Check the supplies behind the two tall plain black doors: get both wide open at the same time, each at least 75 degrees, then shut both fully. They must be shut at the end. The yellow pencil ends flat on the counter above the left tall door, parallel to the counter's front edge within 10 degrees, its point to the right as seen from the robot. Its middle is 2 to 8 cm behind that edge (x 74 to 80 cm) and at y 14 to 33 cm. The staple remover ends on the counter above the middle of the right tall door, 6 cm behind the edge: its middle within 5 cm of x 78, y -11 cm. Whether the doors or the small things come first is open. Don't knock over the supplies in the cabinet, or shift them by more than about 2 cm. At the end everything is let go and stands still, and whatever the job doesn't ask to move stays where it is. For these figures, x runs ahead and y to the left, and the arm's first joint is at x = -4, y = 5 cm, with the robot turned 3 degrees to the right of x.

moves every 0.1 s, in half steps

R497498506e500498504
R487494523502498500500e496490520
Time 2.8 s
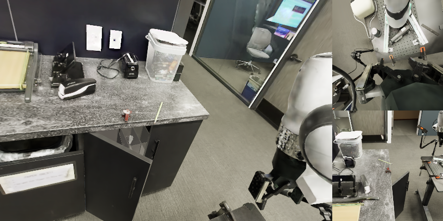C536 R591593305526595485404523484084e608492206

R474486552506496501500e492480541
R454476588510494501500e484470571
R432472623514492502500e477460604
R411472653516490500500e465454637
R390478677518490500500e456456666
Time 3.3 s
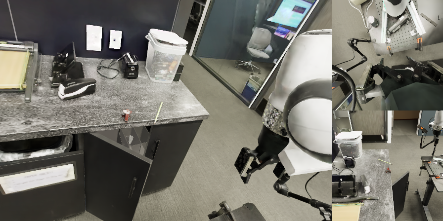C536 R584589318523597493404522482084e607488214

R368488697518490502500e445462689
R346504711518490504500e435476708
R329520719519490508500e424494721
R372524663512494505500e440502668
R362536662511494507500e434520668
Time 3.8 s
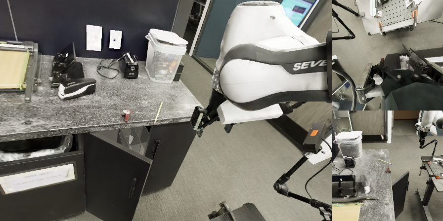C536 R556590354517598508405519476084e596484247

R345544668515492510500e429538669
R315554681521492514500e420556678
R356546637515494512500e437550638
R351562633513496513500e433566640
R347572632514496516500e429580635
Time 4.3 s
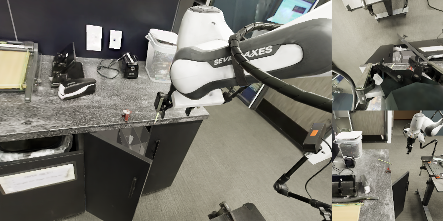C536 R532598376509598517405514472084e586491270

R330582637516496518500e423598636
R325594628516496520500e421612632
R335598615514496520500e425618621
R355592599512498517500e433614601
R380578584510500515500e445604581
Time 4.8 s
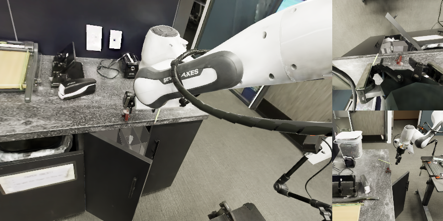C536 R503615394496597525405505468084e574507291

R406558566509502513500e457586560
R434534551507502511500e471562541
R460512536505502507500e483538522
R477496526506502505500
R484490518
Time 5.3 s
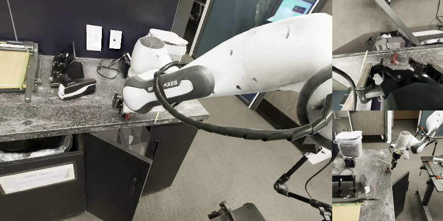C536 R493624401491596527405500468084e569517299

R489488513
R489492511
R491494509
R491496507
R495498506
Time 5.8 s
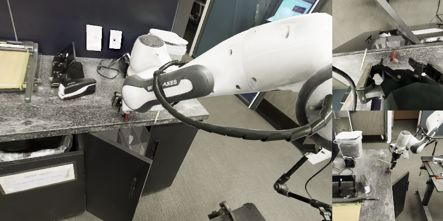C536 R491623402490595529405500468084e568518299

R498500504
hold
hold
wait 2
R500500500500508498500
R498502500500514498500
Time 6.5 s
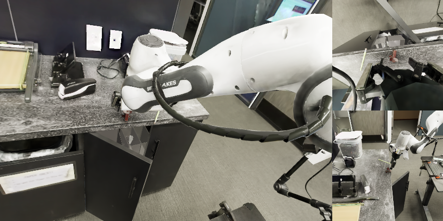C536 R491623403490595530405499470084e568518299

R496508500498528498500
R496512502498538498500
R498528504498538496460
R499542508498534496460
R503550512499524494460
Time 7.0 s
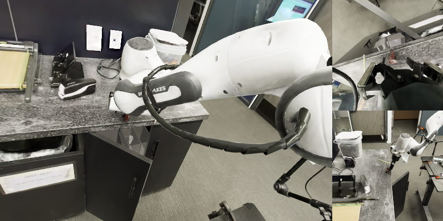C536 R488627403495595531401498490068e564521299

R508550515499514494463
R510544515499508494472
R511534513500504496481
R509524511500502496489
R507514509
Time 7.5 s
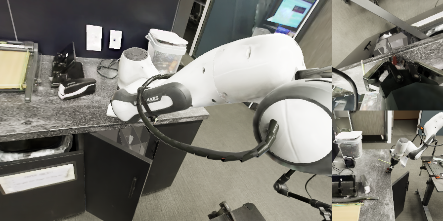C536 R489635404497595530400499494035e561527301

R505512509
R505514507
R505516507
R505518507
R503512506
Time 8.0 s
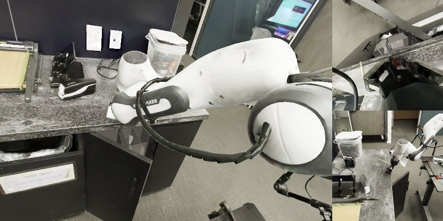C536 R489637404497595530400499494035e561528302

R503506506
R506504505502502498464
R506504503502502498464
R506504503500500498466
R504506500500500498476
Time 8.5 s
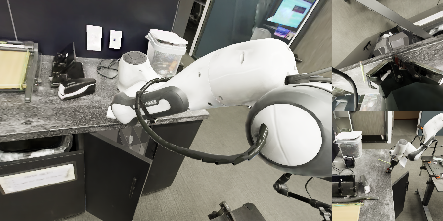C536 R489637405498595531400500494013e560529302

R502506498500500498485
R502508498498500498488
R502508498498500500488
R502508496498500500488
R502508496
R502508496
R502508496
R502506496
R502506496
R502506496
R502506496
R502506496
R502506496
R502506496
R502506496
R502506496
R502506496
R502506496
R502506496
R502506496
R502506496
R504484498
R506460499
R531452513
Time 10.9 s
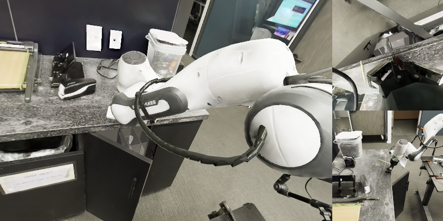C536 R489637406498595531400500494012e561529302

R558444526498496500490
R579438537498494500490
R592442540498490500490
R593450536496488500490
R590458528496488502490
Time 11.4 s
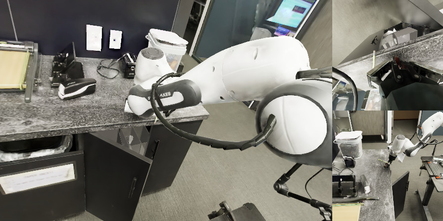C536 R504634416500595532400502494012e566528304

R563462513496488504490
R559464512498488504490
R561462515498486504490
R570462522500486504490
R559462516500488504490
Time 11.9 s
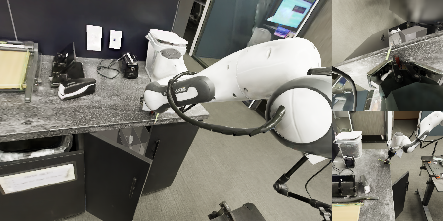C536 R518634423499595531401502490012e573527307

R560462519500488504490
R562462519500486504490
R568462523499486506490
R556462518499486506490
R558464522499486506490
